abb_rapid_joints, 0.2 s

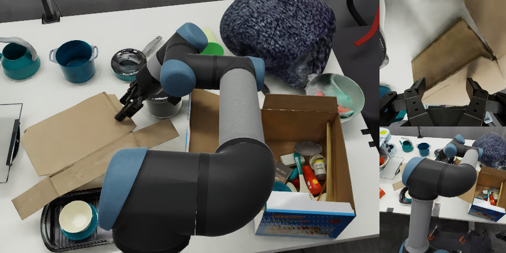R joints -191 -56 80 -96 -50 -271, 678 165 123, -11 67 -73, -94 16 29, 63. Camera 3 67 1052, 54 -7 -84, -12 -99 0
MoveAbsJ [-191.1,-55.7,79.8,-96.3,-50.4,-271.4], vmax, fine, tool0;
g_MoveTo 63.1;

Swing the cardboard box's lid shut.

MoveAbsJ [-191.0,-55.9,79.8,-96.3,-50.4,-271.4], vmax, fine, tool0;
g_MoveTo 63.4;
